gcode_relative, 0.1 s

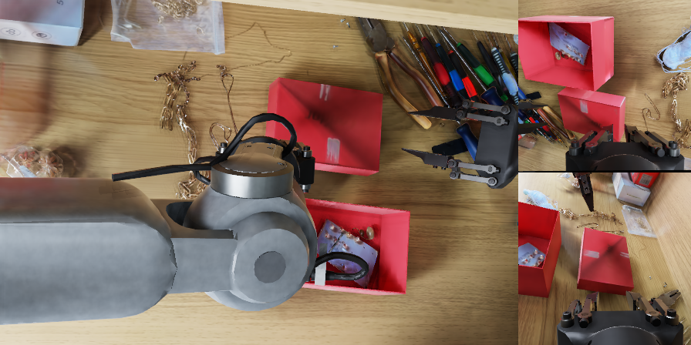R 377 -185 57, 28 68 -68, 94 -7 32, 42. L 343 -9 83, 45 -31 -84, 6 94 -33, 19. Camera 136 210 859, 21 -25 -94, 1 -97 26

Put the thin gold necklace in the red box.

T1 G91 G1 X0.0 Y0.0 Z0.0 A0.0 B0.0 C0.0 S43.1
T2 G91 G1 X3.2 Y3.4 Z-2.0 A0.5 B-1.3 C-0.5 S18.8
